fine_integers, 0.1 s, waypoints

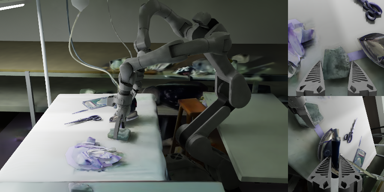R 464 -117 137, 26 -33 -91, 55 -72 42, 29. L 568 80 29, 13 -9 -99, -60 -80 -1, 119. Camera 991 1617 826, -33 -88 -34, -94 35 0
46425,-11716,13689,25818,8766,1995,2934,56767,8041,2874,29297,-9842,2307,11875

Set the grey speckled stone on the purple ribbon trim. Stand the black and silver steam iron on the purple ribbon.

46591,-11619,12749,25841,8774,1896,0,56702,8003,2878,29356,-9629,2254,12000
